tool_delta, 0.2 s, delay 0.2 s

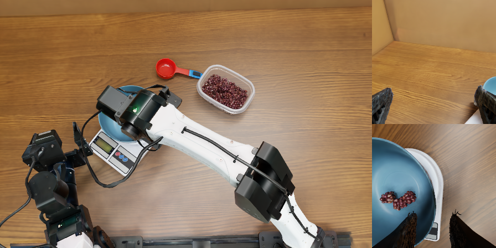R -98 763 263, -3 97 26, 83 17 -54, 32. L -323 716 235, -29 17 94, 95 0 30, 90. Camera 897, -1 94 34, 100 1 0

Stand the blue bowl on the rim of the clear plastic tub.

R501501527498500498501 L500500500500500500500
